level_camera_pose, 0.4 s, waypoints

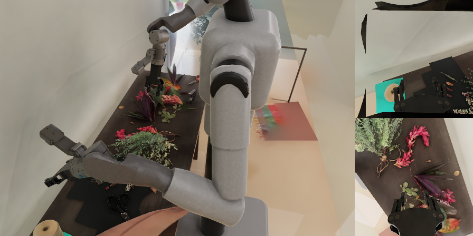R -113 672 1043, -15 97 -18, -81 -2 59, 49. L -353 618 518, -70 60 39, 48 -1 88, 72. Camera 848, 0 62 78, 100 0 0
R472668511485597482419498559049 L412654379430560539548499588072

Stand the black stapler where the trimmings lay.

R497668542490598484413499550050
